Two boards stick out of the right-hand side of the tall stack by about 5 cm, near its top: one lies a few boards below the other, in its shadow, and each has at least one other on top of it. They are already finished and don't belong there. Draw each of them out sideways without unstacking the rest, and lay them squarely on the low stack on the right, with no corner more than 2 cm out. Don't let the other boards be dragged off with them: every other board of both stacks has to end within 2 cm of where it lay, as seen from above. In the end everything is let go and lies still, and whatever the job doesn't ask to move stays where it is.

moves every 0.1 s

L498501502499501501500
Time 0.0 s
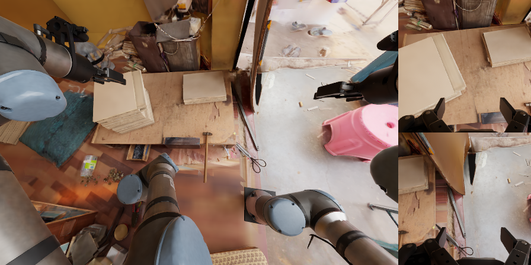C566 R600581316508587548599499485087 L415581342504587548599501490087

L493505509497505503500
L485511519495512505500
L476519532492519509500
L468530545488527511500
L462542558485535514500
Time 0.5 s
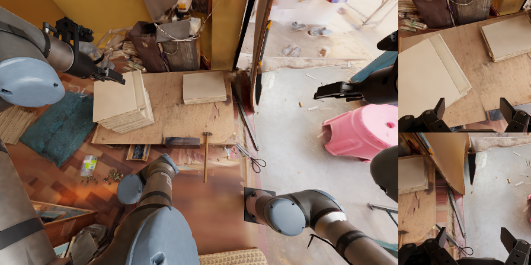C566 R600581316508587548599499485087 L410585349505591542597506476087

L458555568483541515500
L458569576481546516500
L461581581480550515500
L466591581480551514500
L473597578480551513500
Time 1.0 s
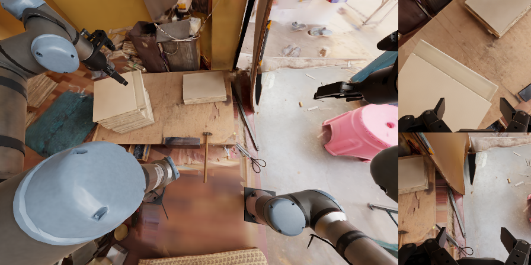C566 R600581316508587548599499485087 L398606371505598520573510433087

L479598572481548511500
L486593562483543509500
L491581551486536507500
L495562537490527505500
L497541524493518503500
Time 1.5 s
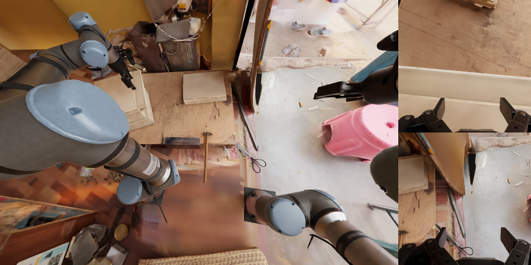C566 R600581316508587548599499485087 L393631388501600503538502408087

L499524514496511501500
L499512507498506501500
L500506504
L500502502
hold
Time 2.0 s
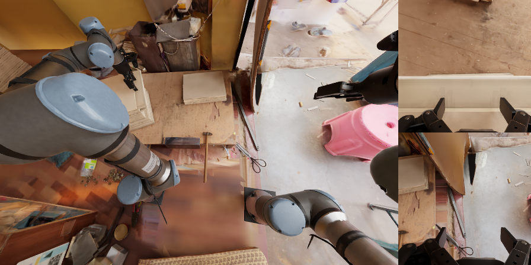C566 R600581316508587548599499485087 L393636391500600500532500405087

hold
R498501501
R492502502498498501500
R483505504495495503500
R472508506491492505500
R459510509486489508500
R446513510482486511500
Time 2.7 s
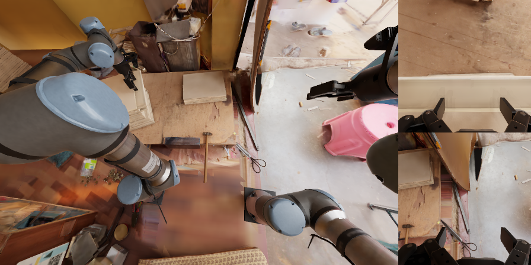C566 R594583317502591542600502491087 L393636391500600500531500405087

R433514510478484514500
R422515509475482516500
R411514508472480519500
R402511506469479521500
R394508504466479524500
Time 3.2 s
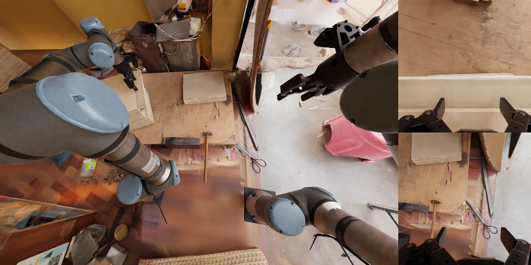C566 R570588320480597515598519507087 L393636391500600500532500405087

R387503503463480526500
R381497503461482528500
R377491505459485530500
R373485508457488531500
R370481514456491531500
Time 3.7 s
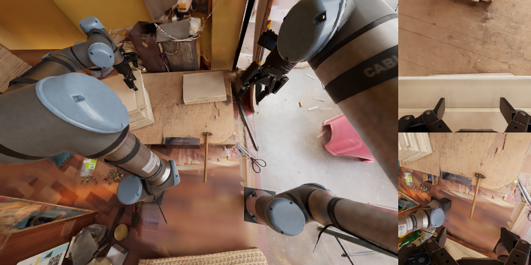C566 R534587321454584471585551510087 L393636391500600500532500405087

R400484513466495524500
R399483520466498523500
R396483528465501523500
R385484539462504524500
R376487551459508525500
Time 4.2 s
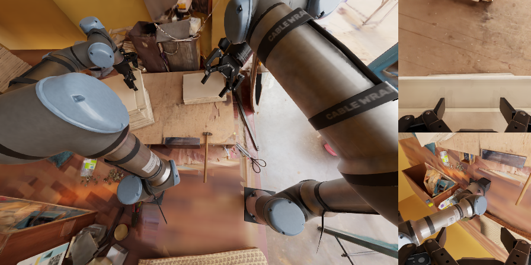C566 R502581327436552443569571488087 L393636391500600500532500405087

R402492543468508518500
R400499552468511517500
R398508560468514515500
R390518571466518514500
R412518558474515510500
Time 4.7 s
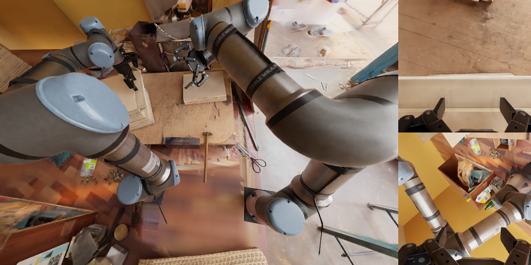C566 R470581344422517439552572454087 L393636391500600500532500405087

R410529565474518508500
R409542569474520506500
R405556576473522504500
R425548561479518502500
R426559562480519500500
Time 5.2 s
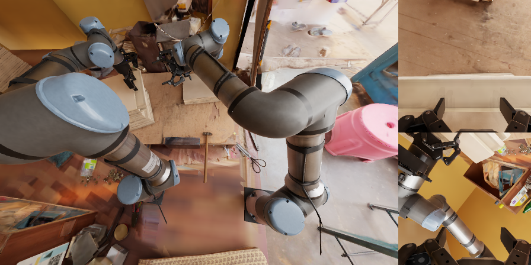C566 R444593364411497454535559428087 L393636391500600500532500405087

R428569561481520498500
R428580563481522496500
R430590562482523495500
R436593558483522493500
R444592551485520492500
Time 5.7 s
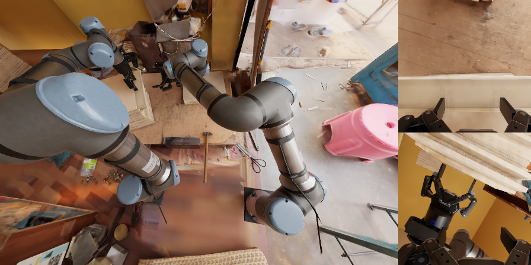C566 R423615382403493476519543412087 L393636391500600500532500405087

R454586543488518492500
R463577534490515492500
R472563526493512493500
R481547518495509495500
R488531511497506497500
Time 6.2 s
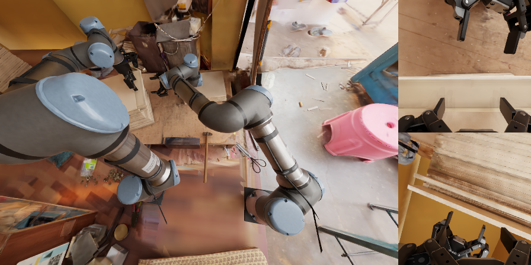C566 R412636392400499491508533406087 L393636391500600500532500405087

R493518506498503498500
R496510503
R498505501
R498503500
R499502500
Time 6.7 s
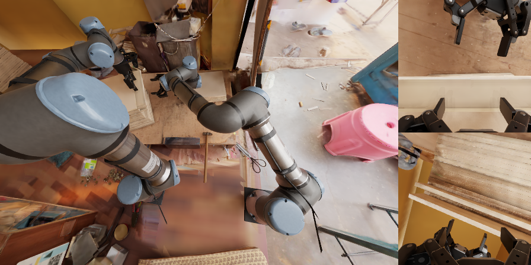C566 R411639393400500493507531405087 L393636391500600500532500405087

R499502500
hold
R500501500524500502482
R500500500548500504482
R500500500570500505464
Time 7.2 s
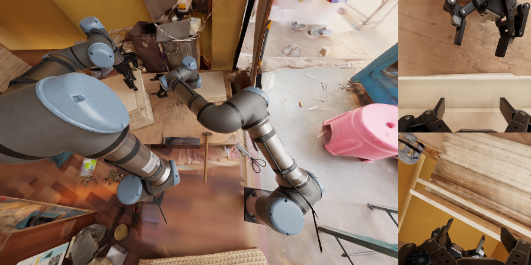C566 R411640393400500493506547412081 L393636391500600500532500405087

R500500500585500506464
R500500499592500507460
R501500499596500507464
R501500500576500505476
R501500500556500504481
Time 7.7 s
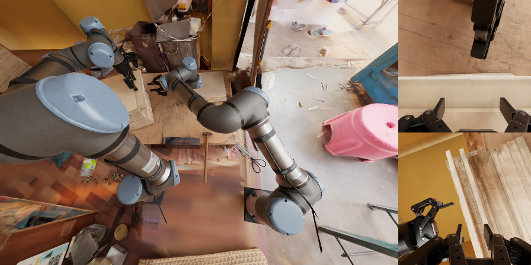C566 R411640393400500493502597476036 L393636391500600500532500405087

R501500499536500503493
R501499500520500501500
R500499500510500501500
R501499500504500500500
hold
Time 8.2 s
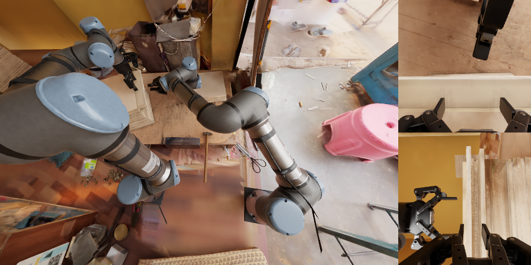C566 R411640393400500493500600500032 L393636391500600500532500405087

hold
hold
hold
R494498499500500500493 L499505499
R489496498500499500493 L498509497
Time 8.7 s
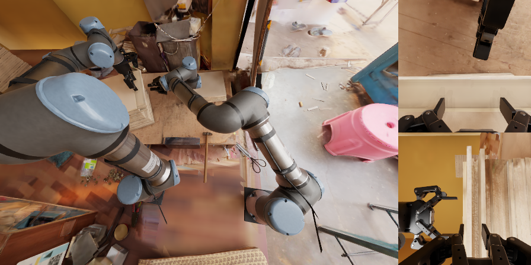C566 R411640393400500493500600500032 L393636391500600500532500405087

R484495497500499500493 L498513496
R481497496 L497515495
R483498496 L498513496
R484500497 L497510496
R485501497 L497506497
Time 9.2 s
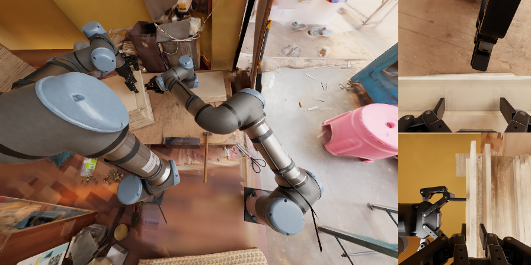C566 R406638392400500492500600500025 L393639390500600500531500405087

R485502498 L496504498
R485502498 L496502498
R486502499 L496502498
R487502499 L497501498
R489502499 L497501499
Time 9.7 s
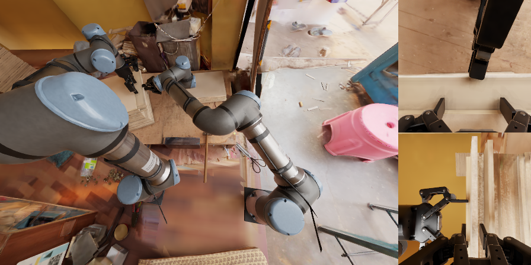C566 R402638392400500492500600500025 L391640389500600500531500405087

R490502499 L498501499
R491502499
R492503499
R492503499
R493503499
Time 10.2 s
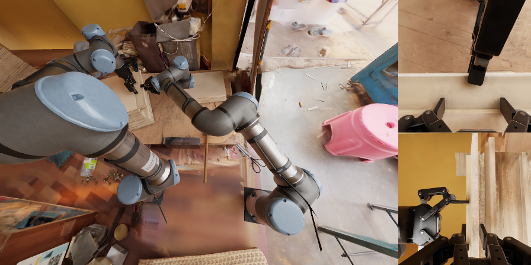C566 R400638392400500492500600500025 L391640389500600500531500405087

R493502499
R494502499
R494502499
R494502499
R494503500
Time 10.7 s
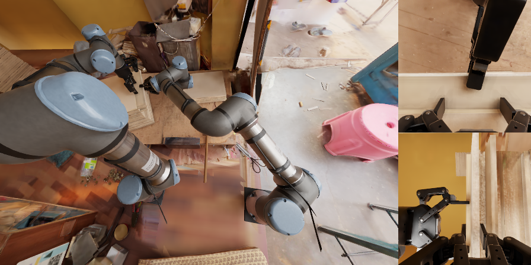C566 R398638391400500492500600500025 L391640389500600500532500405087

R495503500
R495503500
R495503499
R495502499
R495502499
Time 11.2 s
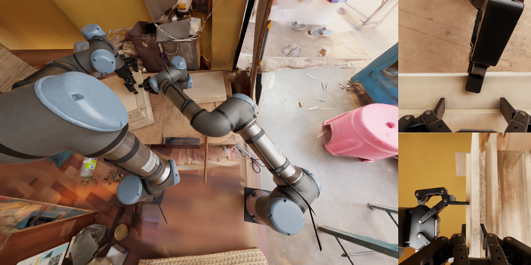C566 R397638391400500492500600500025 L391640389500600500532500405087

R495502499
R495502500
R496503500499500500474
R497503500499500500474
R498503500499500500474
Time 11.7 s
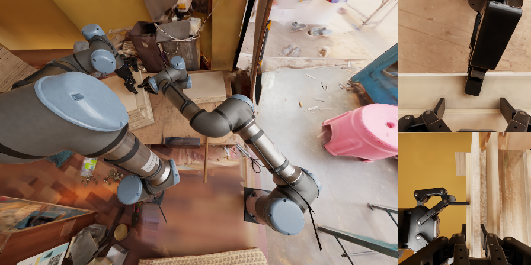C566 R396638391400500492500600500019 L391640389500600500532500405087

R498503499
R499502499500500500487
R499501499500500500488
R499501499500500500488
R499501500500500500488
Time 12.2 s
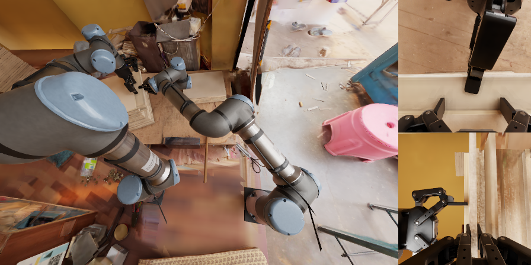C566 R396639391400500492500600500012 L391640389500600500532500405087

hold
hold
hold
hold
hold
hold
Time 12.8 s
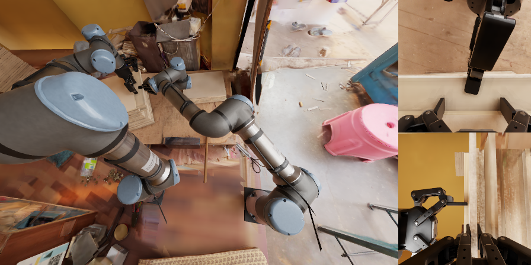C566 R395639391400500492500600500012 L391640389500600500532500405087

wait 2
R506499502
R512498504
R512499504
R517497506
R519497507
R521497508
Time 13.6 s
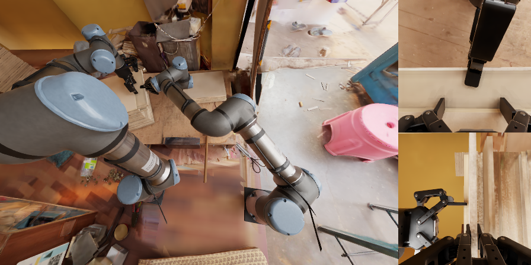C566 R399639392400500492500600500012 L391640389500600500532500405087

R523497509
R524497509
R525497509 L500499500
R525497509
R521497508
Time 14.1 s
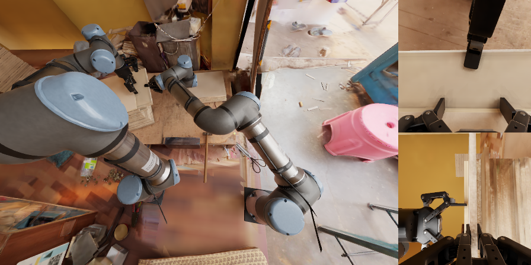C566 R405639395400500492500600500012 L391640389500600500532500405087

R521497508
R521497508
R523497508
R524497509
R525497509
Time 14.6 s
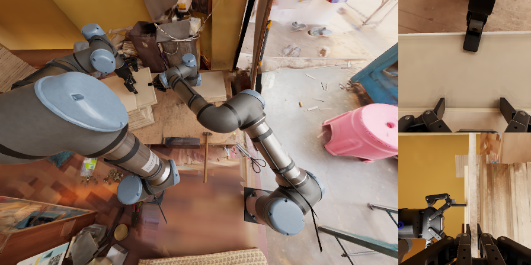C566 R411639397400500492500600500012 L391640389500600500532500405087

R525497509
R525497509
R522497508
R522497508
R523497508
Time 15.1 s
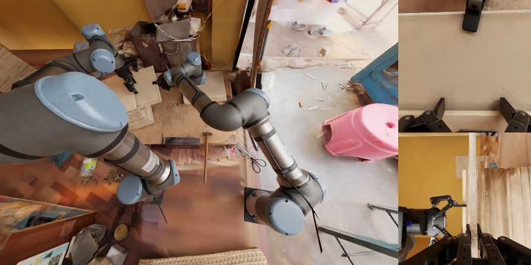C566 R418639399400500492500600500012 L391640389500600500531500405087

R524497509
R525497509
R525497509
R525497509
R525497509
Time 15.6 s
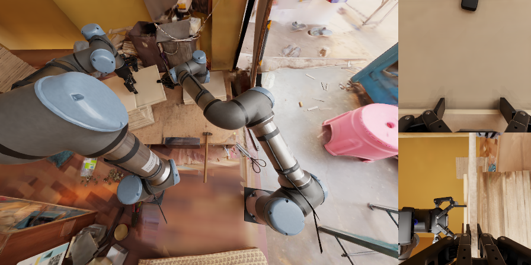C566 R425639402400500492500600500012 L391640389500600500531500405087

R522497508
R522498508
R522498508
R523498508
R524497508
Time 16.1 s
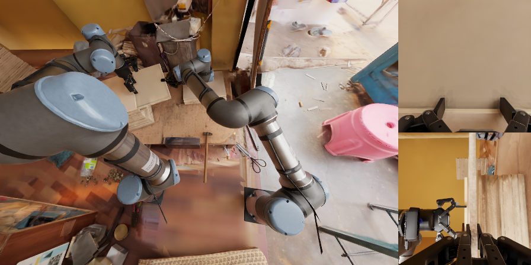C566 R431639404400500492500600500012 L391640389500600500531500405087

R525497509
R525497509
R525497509
R522497508
R522496508
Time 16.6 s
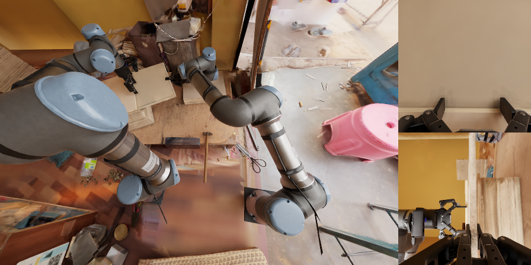C566 R438639407400500492500600500012 L391640389500600500531500405087

R522496508
R523495508
R524495508
R524495508
R525495509
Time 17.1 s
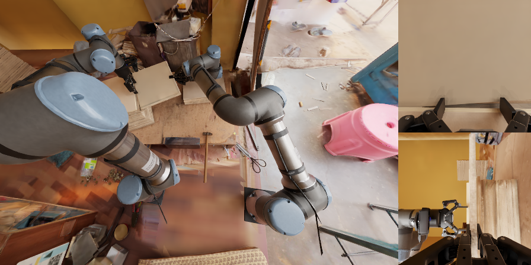C566 R444637409400500492500600500012 L391640389500600500531500405087

R525495509
R522496508
R522497504500505500490 L501498500
R522498500500509500490 L502495501
R522498496500514500490 L503492501
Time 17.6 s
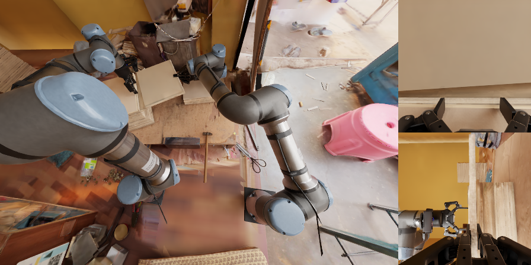C566 R451637411400500495500600499012 L391640389500600500532500405087

R520496495501514500490 L503491501
R521497493500516500490 L506492503
R521497492500517500490 L510494504
R522497491500519500490 L513496505
R518497492500516500490 L512497505
